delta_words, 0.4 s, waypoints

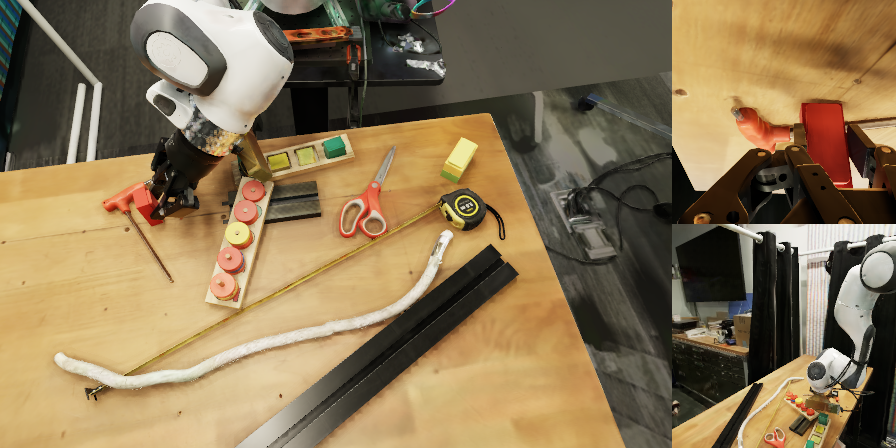R -283 608 337, -62 73 -27, 40 0 -92, 31. Camera 642, 1 89 45, 100 -1 0

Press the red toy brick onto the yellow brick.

R right 25 up 59 away 4 tipaway 3 ccw 2 tipright 4 close 31
